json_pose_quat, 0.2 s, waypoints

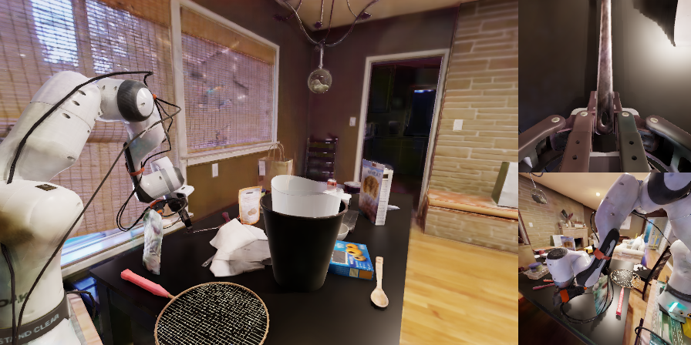R 551 349 39, 30 -13 -94, -33 -94 3, 17. Camera 0 -607 532, 70 68 -21, 70 -72 1
{"arm": {"position": [0.551, 0.349, 0.039], "rotation": [0.042, 0.973, -0.161, 0.163], "gripper": 0.017}}

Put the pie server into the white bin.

{"arm": {"position": [0.547, 0.344, 0.051], "rotation": [0.042, 0.973, -0.160, 0.162], "gripper": 0.000}}
